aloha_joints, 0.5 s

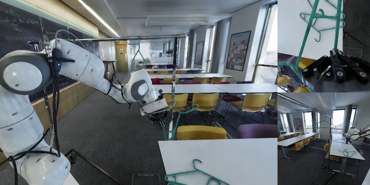R joints 13 -11 -26 -131 -26 141 -33, 552 -168 345, 31 -29 -91, -53 74 -42, 8. Camera -53 -527 734, 72 64 -28, 66 -75 -1
[0.229, -0.184, -0.457, -2.292, -0.452, 2.463, -0.573, 0.09]

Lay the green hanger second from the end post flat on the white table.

[0.072, 0.378, -0.518, -1.945, 0.248, 2.411, -1.137, 0.00]
